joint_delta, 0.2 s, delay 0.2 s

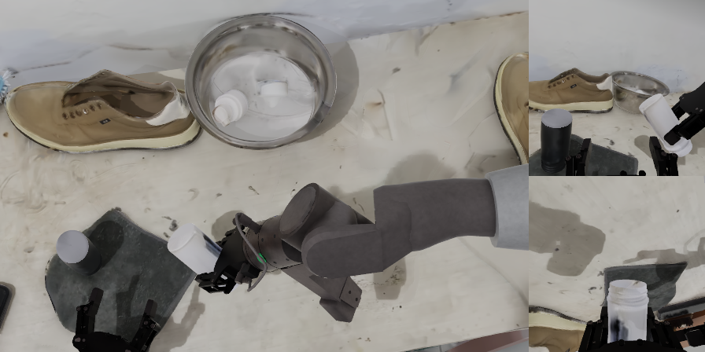R joints 84 26 -99 -109 -62 -44 32, 325 92 104, 13 50 -86, -84 52 17, 43. L joints 64 27 -3 -125 -30 -28 -13, 283 210 122, 93 -37 1, -36 -90 23, 70. Camera 107 51 1053, 33 -4 -94, -13 -99 0

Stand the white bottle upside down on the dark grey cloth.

R470502504489373528428457 L506507507494477494480501
